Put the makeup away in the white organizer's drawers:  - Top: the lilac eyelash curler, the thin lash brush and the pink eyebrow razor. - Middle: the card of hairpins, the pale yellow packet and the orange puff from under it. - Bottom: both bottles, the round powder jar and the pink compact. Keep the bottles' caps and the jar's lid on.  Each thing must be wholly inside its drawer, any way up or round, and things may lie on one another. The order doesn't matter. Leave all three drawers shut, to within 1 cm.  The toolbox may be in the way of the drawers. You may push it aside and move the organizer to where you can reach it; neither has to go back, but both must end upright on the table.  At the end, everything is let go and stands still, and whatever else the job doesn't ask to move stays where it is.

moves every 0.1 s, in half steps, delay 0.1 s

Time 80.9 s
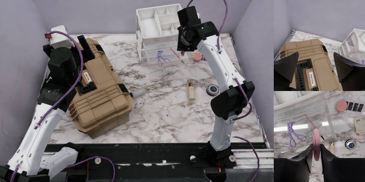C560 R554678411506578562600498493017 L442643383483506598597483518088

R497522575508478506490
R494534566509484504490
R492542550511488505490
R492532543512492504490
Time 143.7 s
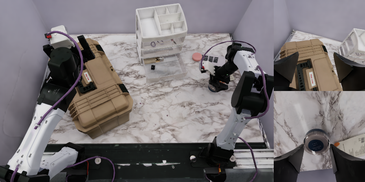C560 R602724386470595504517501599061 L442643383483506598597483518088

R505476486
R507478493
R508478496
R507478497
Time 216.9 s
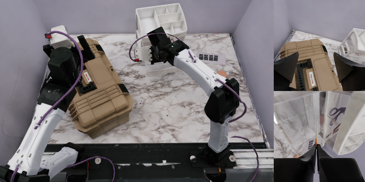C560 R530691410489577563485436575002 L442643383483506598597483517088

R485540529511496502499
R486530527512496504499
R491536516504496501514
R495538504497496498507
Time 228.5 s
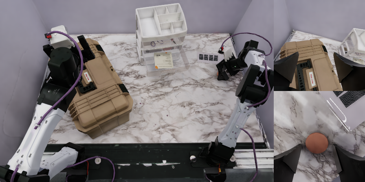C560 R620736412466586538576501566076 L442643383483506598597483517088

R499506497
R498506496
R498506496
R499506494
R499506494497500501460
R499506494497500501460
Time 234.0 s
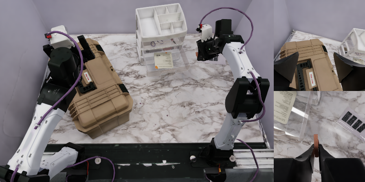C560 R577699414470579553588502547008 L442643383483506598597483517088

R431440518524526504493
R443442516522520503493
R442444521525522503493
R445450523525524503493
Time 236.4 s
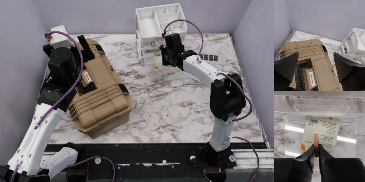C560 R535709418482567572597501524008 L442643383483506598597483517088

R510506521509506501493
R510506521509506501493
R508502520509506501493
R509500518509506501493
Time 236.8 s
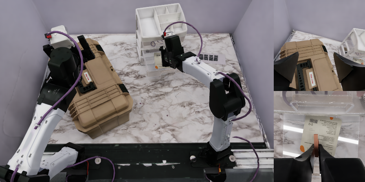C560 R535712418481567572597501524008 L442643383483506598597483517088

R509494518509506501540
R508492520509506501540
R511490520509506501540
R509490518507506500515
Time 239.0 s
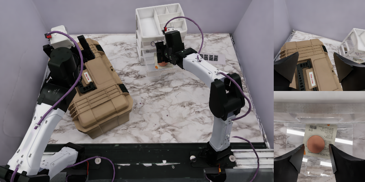C560 R535703421483564575598500522060 L442643383483506598597483517088

R578428507
R586432508507500497500
R581428509509496501500
R575428511511494502500
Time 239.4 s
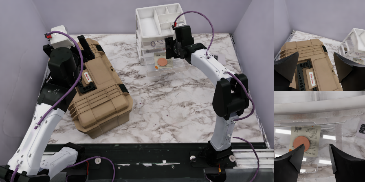C560 R551700424490566575599498516060 L442643383483506598597483517088

R574438509508494503480
R572448508508494503480
R572454508507494505486
R571460513508494506482
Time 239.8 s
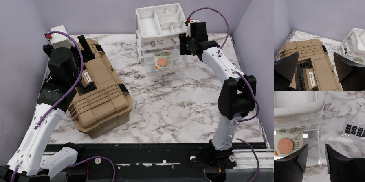C560 R563698427491565575599498514040 L442643383483506598597483517088

R570468514507496507483
R568474518507496507488
R557490527507498507485
R550508537507500507485
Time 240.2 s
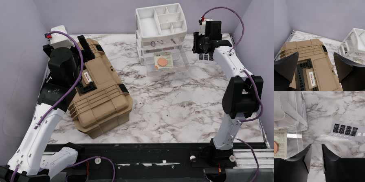C560 R578698429493565576600500509021 L442643383483506598597483517088

R543522547507502507490
R534536557507502507492
R531536565507502507493
R528528573510504507500
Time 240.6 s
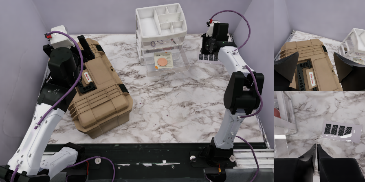C560 R588707433496567574600503504001 L442643383483506598597483517088

R525520580513506506500
R524518582514506505500
R524518582512508504500
R525522580511510502500
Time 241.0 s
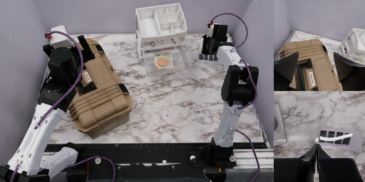C560 R593717442498567574600503500000 L442643383483506598597483517088

R525520573509510501500
R525514566509510501500
R523506555510510500500
R515492542509508501500
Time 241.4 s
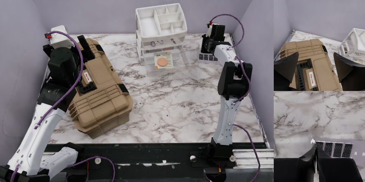C560 R596725451501567575600503497000 L442643383483506598597483517088

R511488534510508500500
R509486533508508498500
R509490533508508498500
R507492532508506498500
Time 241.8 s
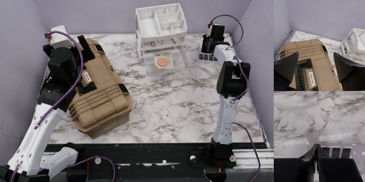C560 R599728454505566575600501493000 L442643383483506598597483517088

R506494526507506500500
R506492526508506498500
R507488529508506498500
R507484529508506498500
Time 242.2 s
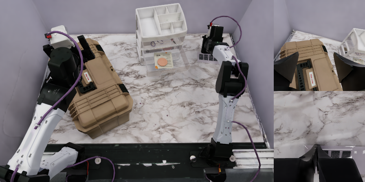C560 R601731455507567574600500491000 L442643383483506598597483517088

R503480527510504500500
R501478520509504501500
R499476519509502501500
R498476518508502503500
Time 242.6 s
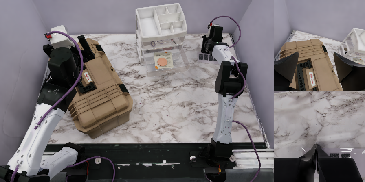C560 R602732456509566574599498489000 L442643383483506598597483517088

R498478518508502503500
R498476518508502503500
R497480515506502502500
R498486511
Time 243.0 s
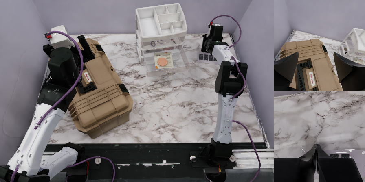C560 R602730458509565576599499489000 L442643383483506598597483517088

R498494503
hold
R497504498
R497504498
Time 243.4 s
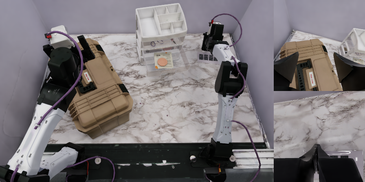C560 R602729459510563577599500488000 L442643383483506598597483517088

R497504498
R497504498
R497502498
R497504498
R497504498
R497504498
R497502498
hold
R497502498
R497504498
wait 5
R497512498
R491522496
R488526496
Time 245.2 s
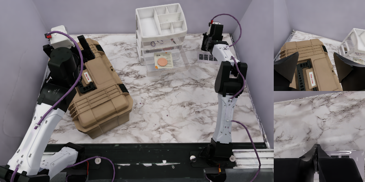C560 R601729459510564576599500488000 L442643383483506598597483517088

R490524500
R495518504
R501518506
R502518504
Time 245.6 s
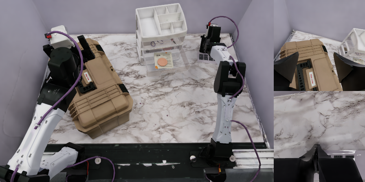C560 R599733458509565576599499489000 L442643383483506598597483517088

R502520504
R502520504
R502516504
R502514501
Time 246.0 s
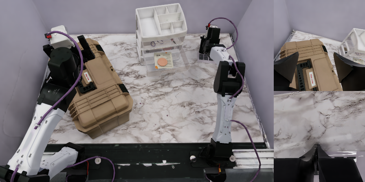C560 R600734458509564576599499489000 L442643383483506598597483517088

R503514499
R501514498
R502514497
R502514497
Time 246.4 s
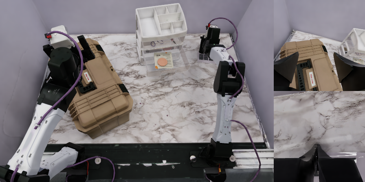C560 R600734459509563577599499489000 L442643383483506598597483517088

R502514497
R502514497
R501514496
R502514494
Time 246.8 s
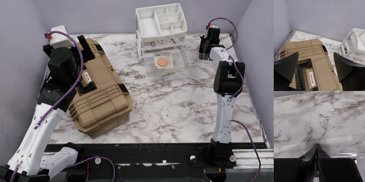C560 R600734459510562578599499488000 L442643383483506598597483517088

R502514494
R500514493
R500514493
R502512494
R500512493
R500512493
R500512493
R499512480
R498512464
R495512455493500500500
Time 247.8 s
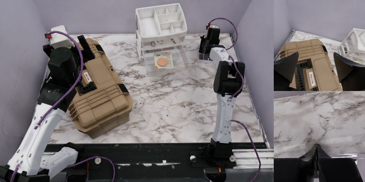C560 R600734460510560580599500488000 L442643383483506598597483517088

R490512447487500501500
R486510439482502502500
R481514429477504501500
R479514418474504502500
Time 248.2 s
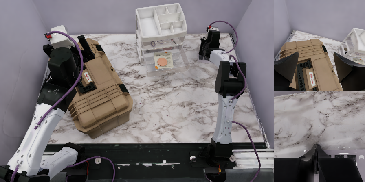C560 R599734456510559580599500487000 L442643383483506598597483517088

R479512410473504503500
R481512404471504504500
R486512400471504504500
R493514398471504504500
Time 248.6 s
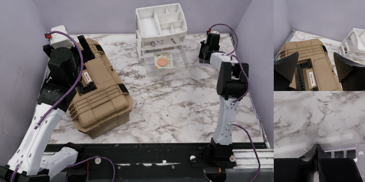C560 R598734448512562577599500484000 L442643383483506598597483517088

R497514396469506503500
R503514397469506503500
R509514402469506503500
R511514417473504503500
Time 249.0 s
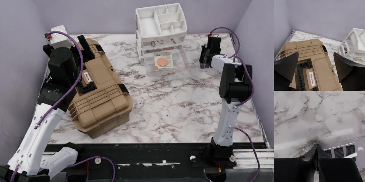C560 R598734439513567573598501482000 L442643383483506598597483517088

R517514422474504502500
R517514426474504502500
R519514426474504502500
R519514433476504503500
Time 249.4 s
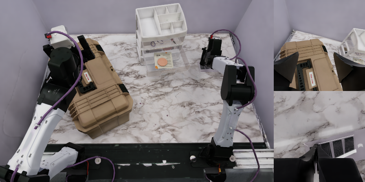C560 R598734434513569571598501481000 L442643383483506598597483517088

R520514436477504501500
R521514437477504501500
R523514435477504501500
R521514437477504501500
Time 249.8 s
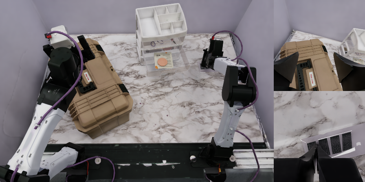C560 R599734431513571570598501480000 L442643383483506598597483517088

R523512438477502501500
R522514440477502501500
R520514443477502501500
R517512446478502500500
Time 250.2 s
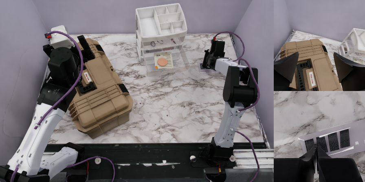C560 R600734429513571569598502480000 L442643383483506598597483517088

R516512448478502500500
R515512450480502498500
R515512450480502498500
R515512450480502498500
R515512450480502498500
R515512450480502498500
R516512441477502499500
R516512431474502499500
R516512416471502500500
R516512406468502500500
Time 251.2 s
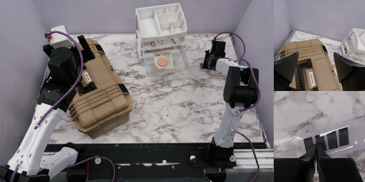C560 R601734428512572568598502480000 L442643383483506598597483517088

R512512404467500502500
R512512409467500502500
R509510416470500501500
R506510421473498501500
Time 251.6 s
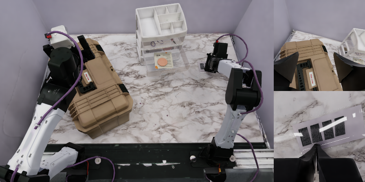C560 R602734421513576563598502478000 L442643383483506598597483517088

R506510424474498502500
R504508427474498502500
R506504439477498501500
R504502442480496501500
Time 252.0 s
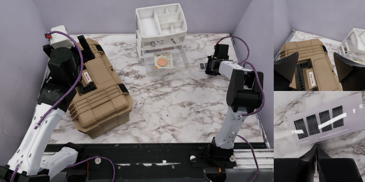C560 R602735416513580559597501477000 L442643383483506598597483517088

R504502442480496501500
R503502446482496502500
R502502451483496500500
R502500455484496501500
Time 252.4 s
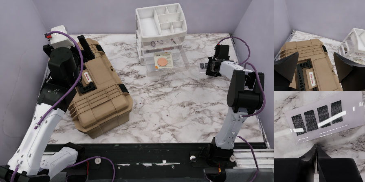C560 R603735414513581557597501477000 L442643383483506598597483517088

R503500456486496500500
R502500458486496500500
R502500458486496500500
R503500461486496500500
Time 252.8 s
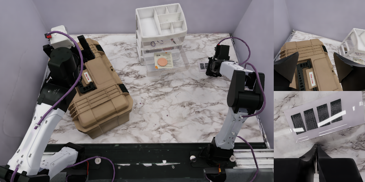C560 R603735414513581557597501477000 L442643383483506598597483517088

R503500461486496500500
R500488471486496500500
R501476481486496500500
R496470509486496500500
R491466542488496499500
R494464554
R487458569
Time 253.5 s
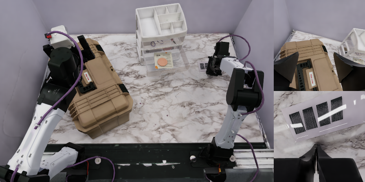C560 R603736416512586550597500477000 L442643383483506598597483517088

R481452574
R483452571506498499500
R483454581507496500500
R486460577504496501500
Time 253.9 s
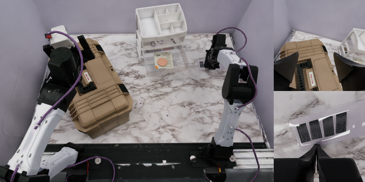C560 R601735425512587547598499478000 L442643383483506598597483517088

R488460570504496501500
R487462564504496501500
R488466553502494501500
R489468555502494501500
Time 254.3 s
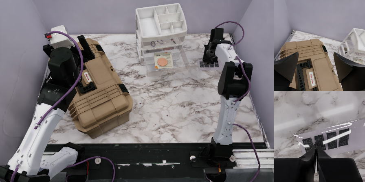C560 R601735433511588546598499479000 L442643383483506598597483517088

R489470548503494502500
R488478528503494502500
R487484515503494502500
R488488514504494501500
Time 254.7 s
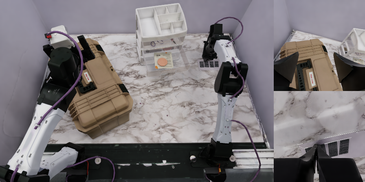C560 R601735439511589545598498479000 L442643383483506598597483517088

R488492514504494501500
R489498512504494501500
R489500512506494502500
R489504512504494501500
R488510514504494501500
R489510512504494501500
R488508514506494502500
R489508512504494501500
R488508511504494501500
R488508514504494501500
R489508512504494501500
R489508512504494501500
R487508513504494501500
R489496509504494501500
R488484506506494502500
R488478514510494500500
R488472521513494499500
R485472533518494498500
R482474544521494498500
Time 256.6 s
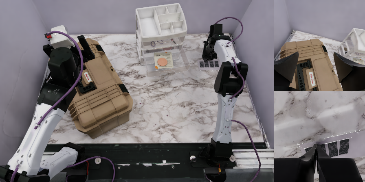C560 R601735439511589545598498479000 L442643383483506598597483517088

R479474551524494497500
R480478547523494499500
R483482539518494498500
R487490530514494500500
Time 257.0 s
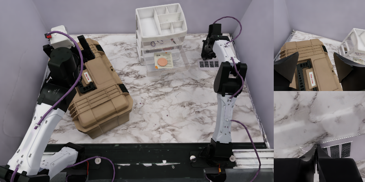C560 R600735441512586549598498479000 L442643383483506598597483517088

R489496526513496499500
R488496521512496501500
R488500518509496501500
R488500514507496500500
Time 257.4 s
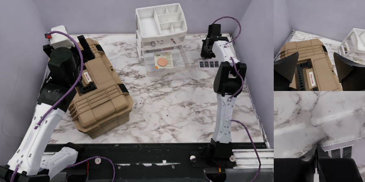C560 R600736444512584552598499480000 L442643383483506598597483517088

R489502509504496501500
R487504508504496501500
R488504504
R488504504
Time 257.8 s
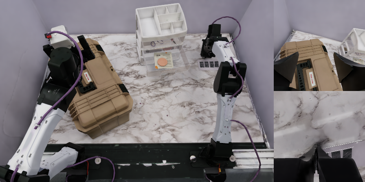C560 R600735445512583554598499479000 L442643383483506598597483517088

R486506500
R487506498
R488506496
R488506496
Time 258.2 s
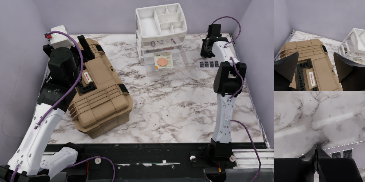C560 R600735445512583555598499479000 L442643383483506598597483517088

R486506495
R486506495
R486506495
R484504481
R479502466
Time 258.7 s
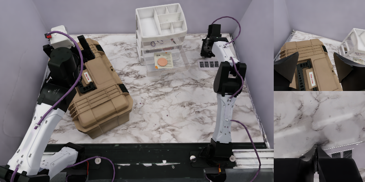C560 R600735446512582555598499479000 L442643383483506598597483517088

R480502459493494503500
R478502454488494504500
R480502448481494504500
R480504438475492505500
